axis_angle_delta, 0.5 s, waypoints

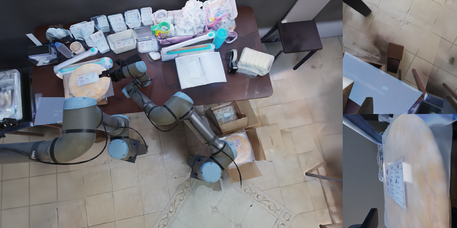R 438 559 103, -37 89 -28, 11 -26 -96, 88. L -29 819 339, 0 -1 -100, -77 64 0, 88. Camera 81 -27 1258, 19 5 -98, 24 -97 0

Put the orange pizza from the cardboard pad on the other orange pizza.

right position: -0.1 0.0 -0.4; rotation: -0.73 0.24 0.64 0.5
left position: -0.1 0.0 0.0; rotation: 0.39 0.18 -0.90 0.1; gripper: 8.8
